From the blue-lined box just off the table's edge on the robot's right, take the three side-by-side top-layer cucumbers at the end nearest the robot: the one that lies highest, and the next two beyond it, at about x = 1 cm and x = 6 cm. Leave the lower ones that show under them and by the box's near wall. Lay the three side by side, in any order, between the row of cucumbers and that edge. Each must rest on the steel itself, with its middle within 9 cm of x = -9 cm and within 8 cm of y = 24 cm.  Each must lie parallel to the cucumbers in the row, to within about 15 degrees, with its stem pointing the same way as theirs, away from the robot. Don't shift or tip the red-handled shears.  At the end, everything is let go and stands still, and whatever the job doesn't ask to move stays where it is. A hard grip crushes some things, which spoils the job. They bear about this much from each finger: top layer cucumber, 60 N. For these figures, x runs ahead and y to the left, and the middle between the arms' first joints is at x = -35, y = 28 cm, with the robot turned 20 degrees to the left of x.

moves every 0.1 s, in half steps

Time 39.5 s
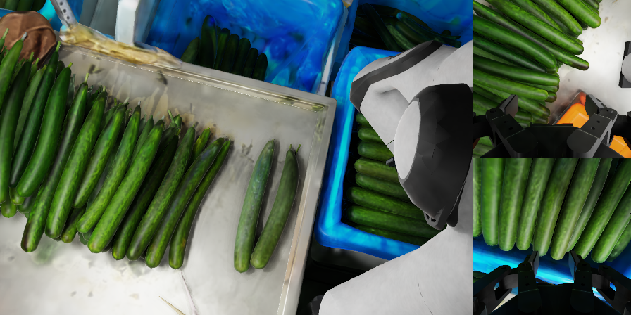C571 R576771350485598509503509400040e561615289 L403705320499600499521499402085e429619205

R578542464516552492500
R560536468514542491500
R545532474513534490500
R524526485512522491500
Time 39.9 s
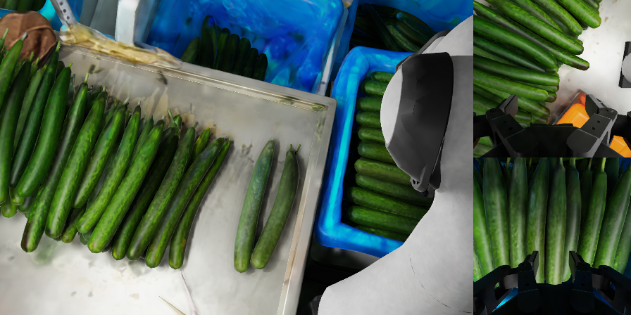C571 R591777341497598518477517404040e560618299 L403705320499600499521499402085e429619205

R507518498509512494500
R492510514508504499500
R483502522509500502500
R479496524509500504500
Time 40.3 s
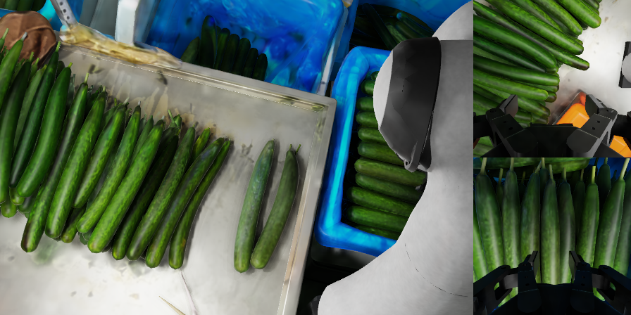C571 R594779339501598518474518405040e559621304 L403705320499600499521499402085e429619205

R477494523509500504500
R476494522508500506500
R476494522508498506500
R474494521508498506500
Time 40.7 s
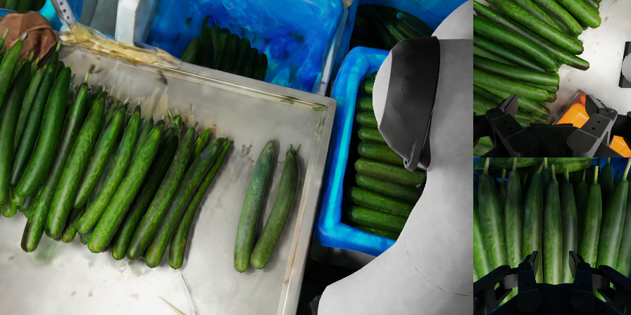C571 R594779340501598519474519405040e559621304 L403705320499600499521499402085e429619205

R475496516508498506500
R479496511506500505500
R485496506
R490496503
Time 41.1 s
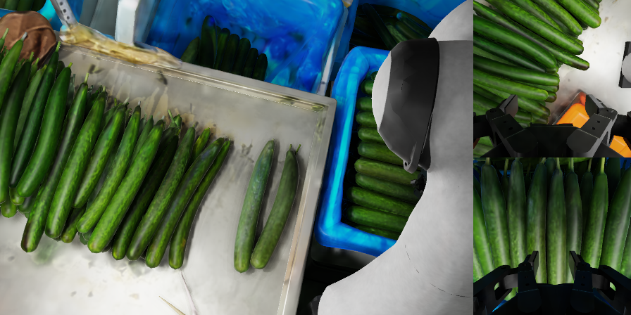C571 R591779342499598522474521406040e559620304 L403705320499600499521499402085e429619205

R496496499
R498498496
R499500494
R500500493
